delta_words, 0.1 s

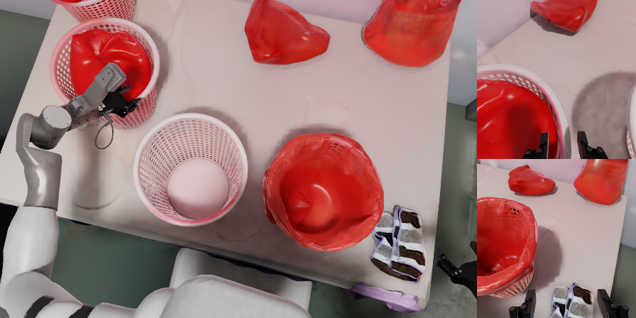R 465 951 75, -17 56 81, 98 3 19, 70. L -277 1045 475, 49 67 56, 63 17 -75, 34. Camera 1355, 0 96 28, 100 0 0

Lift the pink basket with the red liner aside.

R left 19 down 7 away 57 tipaway 3 ccw 1 tipleft 4 L tipaway 0 open 2
